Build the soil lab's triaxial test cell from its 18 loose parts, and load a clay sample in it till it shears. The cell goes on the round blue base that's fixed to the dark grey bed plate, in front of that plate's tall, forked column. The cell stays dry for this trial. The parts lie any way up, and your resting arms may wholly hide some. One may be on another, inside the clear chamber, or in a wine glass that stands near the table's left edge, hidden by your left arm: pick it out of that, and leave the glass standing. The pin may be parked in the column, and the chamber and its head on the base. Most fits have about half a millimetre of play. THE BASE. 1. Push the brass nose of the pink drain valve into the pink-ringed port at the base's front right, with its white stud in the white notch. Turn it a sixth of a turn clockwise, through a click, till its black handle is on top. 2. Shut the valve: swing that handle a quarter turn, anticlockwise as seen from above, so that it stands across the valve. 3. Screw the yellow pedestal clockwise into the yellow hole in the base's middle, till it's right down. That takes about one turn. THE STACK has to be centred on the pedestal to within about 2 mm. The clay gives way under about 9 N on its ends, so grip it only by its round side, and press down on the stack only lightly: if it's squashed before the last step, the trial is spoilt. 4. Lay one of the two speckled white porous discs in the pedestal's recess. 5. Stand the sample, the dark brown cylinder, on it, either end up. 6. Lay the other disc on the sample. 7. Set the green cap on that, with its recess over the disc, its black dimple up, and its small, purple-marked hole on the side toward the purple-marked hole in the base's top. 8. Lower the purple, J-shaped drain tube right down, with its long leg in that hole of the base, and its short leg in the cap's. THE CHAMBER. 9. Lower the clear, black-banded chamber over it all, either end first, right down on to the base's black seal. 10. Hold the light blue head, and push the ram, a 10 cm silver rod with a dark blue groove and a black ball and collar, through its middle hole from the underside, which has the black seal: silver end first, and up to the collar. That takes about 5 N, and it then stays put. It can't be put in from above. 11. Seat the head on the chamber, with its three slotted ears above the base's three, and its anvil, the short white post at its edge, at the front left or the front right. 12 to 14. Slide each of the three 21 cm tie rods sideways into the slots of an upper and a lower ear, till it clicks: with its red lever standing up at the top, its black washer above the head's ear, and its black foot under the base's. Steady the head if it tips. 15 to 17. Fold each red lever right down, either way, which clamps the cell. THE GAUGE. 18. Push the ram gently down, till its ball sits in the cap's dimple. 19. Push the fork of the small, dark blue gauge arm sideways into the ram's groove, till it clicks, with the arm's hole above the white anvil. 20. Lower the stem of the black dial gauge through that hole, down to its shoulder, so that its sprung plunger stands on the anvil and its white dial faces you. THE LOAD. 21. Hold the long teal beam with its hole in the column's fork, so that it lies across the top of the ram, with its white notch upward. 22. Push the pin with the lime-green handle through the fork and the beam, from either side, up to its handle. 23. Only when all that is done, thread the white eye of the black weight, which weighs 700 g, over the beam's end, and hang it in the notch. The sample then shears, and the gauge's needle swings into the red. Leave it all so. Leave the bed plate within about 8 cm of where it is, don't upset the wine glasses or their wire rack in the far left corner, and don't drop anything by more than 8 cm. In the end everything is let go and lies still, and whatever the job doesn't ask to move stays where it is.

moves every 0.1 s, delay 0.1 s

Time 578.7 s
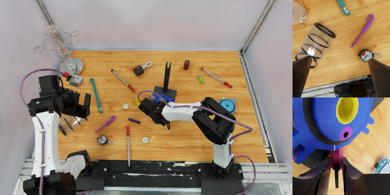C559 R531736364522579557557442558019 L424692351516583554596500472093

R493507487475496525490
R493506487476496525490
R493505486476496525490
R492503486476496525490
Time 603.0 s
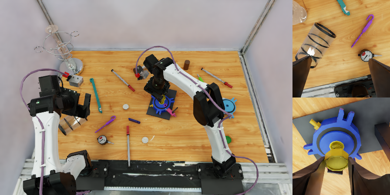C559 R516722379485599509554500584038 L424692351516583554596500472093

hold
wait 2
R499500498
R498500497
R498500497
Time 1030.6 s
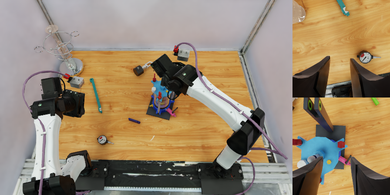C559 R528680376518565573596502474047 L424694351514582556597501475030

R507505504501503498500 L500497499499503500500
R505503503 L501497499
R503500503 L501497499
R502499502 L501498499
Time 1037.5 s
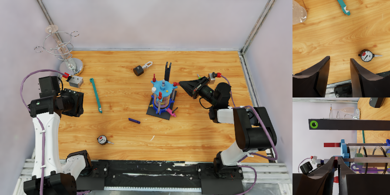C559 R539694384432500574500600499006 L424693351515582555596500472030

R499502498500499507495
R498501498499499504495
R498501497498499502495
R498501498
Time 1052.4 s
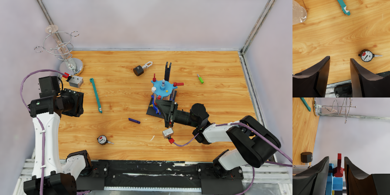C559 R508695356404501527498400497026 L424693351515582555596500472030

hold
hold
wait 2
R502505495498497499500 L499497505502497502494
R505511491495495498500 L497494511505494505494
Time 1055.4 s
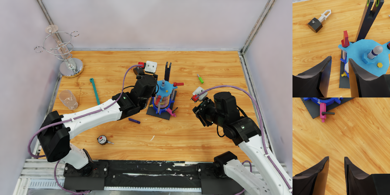C559 R557696344465569563579486559026 L504684382523536591597501475025

R532496495477536504500 L505495509
R528495495479532505500 L503492506
R524494497485522504500 L501492505
R521494498489513503500 L501492504
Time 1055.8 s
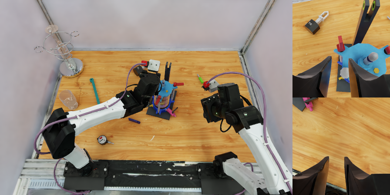C559 R565695343481581555595500532026 L505684383523536591597501475025

R519492505497509501500 L501493504
R517488512503506499500 L501493504
R510490513504503499500 L501494503
R506491511504500499500 L500497502
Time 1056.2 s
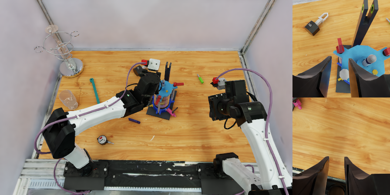C559 R571695343486583554598502522026 L506682383523535591597500475025

R503491511504499499500
R501491510503498499500
R501491510503498499500
R501491510503498499500
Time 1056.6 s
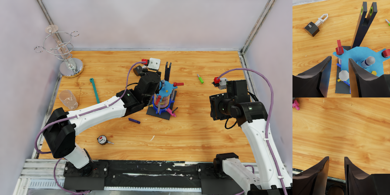C559 R571694344486583555598502522026 L506682384523535591597501475025

R501493509503499499500
R501496506
R500498504
R500499503
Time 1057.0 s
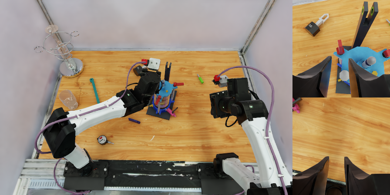C559 R572693345486582556597501523026 L506682384522535591597501476025

hold
hold
hold
hold
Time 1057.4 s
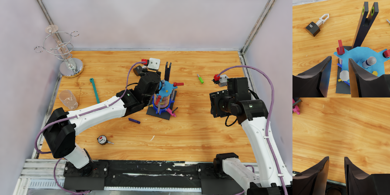C559 R571692346486581557597500523026 L506682384522535591597501476025

hold
L503500507501501499500
L507501514501502499500
L508503519
L509504521501502499500
L508504517501503499500
L507502514501502499500
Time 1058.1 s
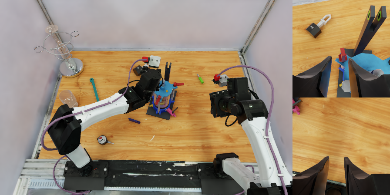C559 R571692346486581557597500523026 L506686390520536591598502478025

L506499509502503498500
L506496505502503498500
L506495502502503498500
L506495501502503498500
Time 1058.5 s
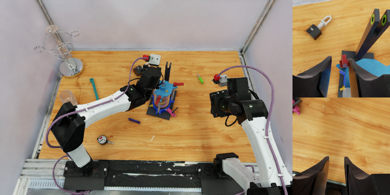C559 R571692346486581557597500523026 L506686392519536591598502479025

L506495501502503498500
L506495501502503498500
L505496500501503498500
L504498500
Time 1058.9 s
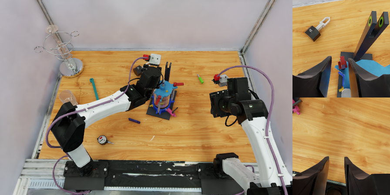C559 R571692346486581557597500523026 L507685392521535591597501477025

hold
hold
hold
hold
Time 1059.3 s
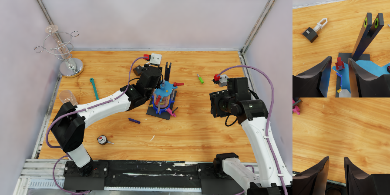C559 R571692346486581557597500523026 L508685392523535591597500475025

hold
L498500499500499501475
L498500499500499501475
L498500499500500501484
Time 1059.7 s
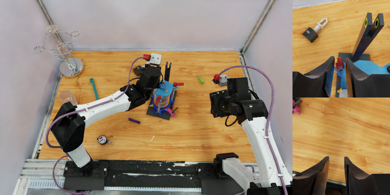C559 R571692346486581557597501523026 L508685392523535591597500476005

L498500499500500500495
L508499495500515499495
L517497492500531498495
L513497492496533488495
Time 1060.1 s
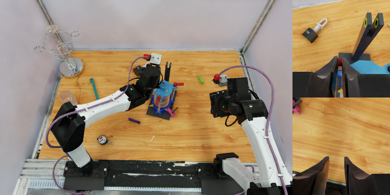C559 R571692346486581557597501523026 L508685392529535589595501469005

L509497491492531479495
L506496492488524472495
L505495492485520469495
L503495494483514466495
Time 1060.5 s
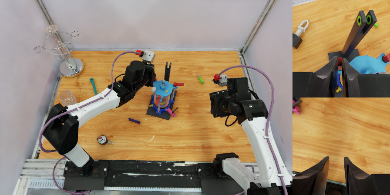C559 R571692346486581557597501523026 L507685393554535576584480450005

L502494495481511465495
L501494495481508464495
L501493496480506463495
L501493497480505463495
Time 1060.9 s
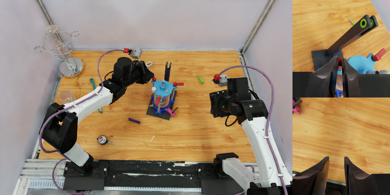C559 R571692346486581557597501523026 L504686395567530568571448453005

L501493498480505462495
L501493498481505462495
L501492498481505462495
L501492498482505464495
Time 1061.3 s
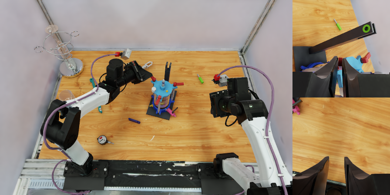C559 R571692346486581557597501523026 L502688396574522563551420467005

L501492498483505465495
L501492497484504465495
L500492497484504466495
L500494496485503467495
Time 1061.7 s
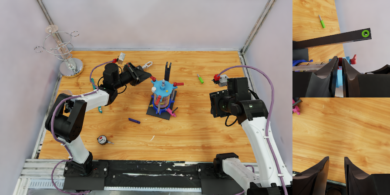C559 R571692346486581557597501523026 L501691397579511560525405484005

L500495496485503469495
L501501496487502475495
L501506496489502482495
L501503496493502488495
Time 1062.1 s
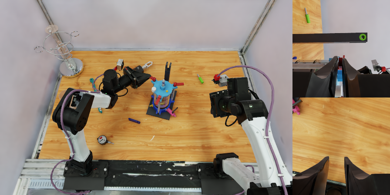C559 R571692346486581557597501523026 L501694397581502558503400499005

L501501495496501493495
L501500495498501496495
L501500495498501496495
L501500496498501496495
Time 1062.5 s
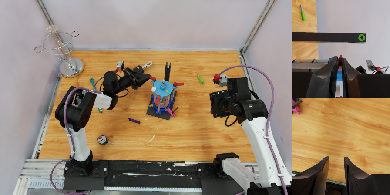C559 R571692346486581557597501523026 L501694397581500558500400500005

L501500496498501496495
L501500496498501497495
L502500496498501498495
L502500497
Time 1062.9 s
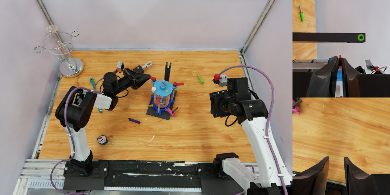C559 R571692346486581557597501523026 L500694397581498559498400500005

L502500498
L501500498
L501500498
L501500498
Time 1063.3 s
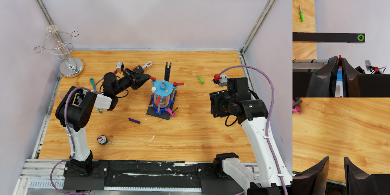C559 R571692346486581557597501523026 L500694397581498559497400501005

L501500498
L501500499499501499521
L501500499499501500521
L501500499501501500519
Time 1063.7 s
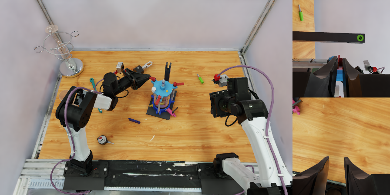C559 R571692346486581557597501523026 L501693397581498558494400505023

L500503501503499503500
L500503502504499503500
L500504502503498504500
L500504502503499503500
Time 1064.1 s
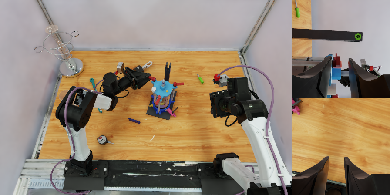C559 R571692346486581557597501523026 L501693396582497558494400504025

L499503502502499503500
L500503501
L500503501
L500502501
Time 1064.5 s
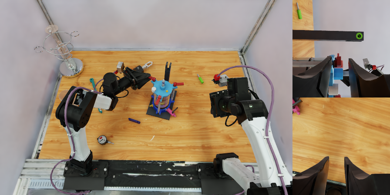C559 R571692346486581557597501523026 L501694396582497558496400501025

L500502501
hold
hold
hold
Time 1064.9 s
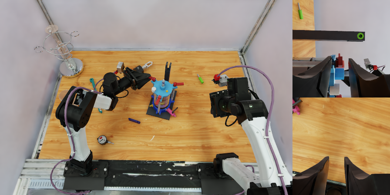C559 R571692346486581557597501523026 L501694396582499558497400502025

hold
hold
hold
hold
R500497508505501500474 L497495495503501500500
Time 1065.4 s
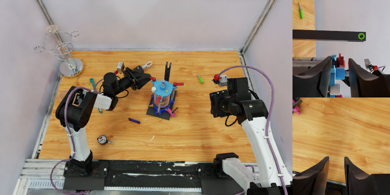C559 R571692346486581557597501523026 L501694396582499558497400503025

R499495516510502499474 L494493490506503500500
R493492523516500499484 L484503484503501503500
R489491527520499500500 L476512478499500506500
R480487531523496501500 L461513478500493512500
